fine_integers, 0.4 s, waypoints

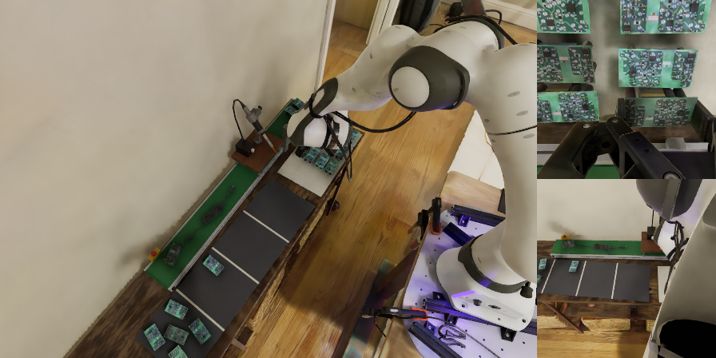R 571 -234 35, 24 -1 -97, 4 100 0, 61. Camera 311 430 993, 27 -43 -86, -85 -53 0
57086,-23398,3474,581,29008,-40,6130

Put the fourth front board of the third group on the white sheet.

57809,-23758,2725,503,28792,-65,2131
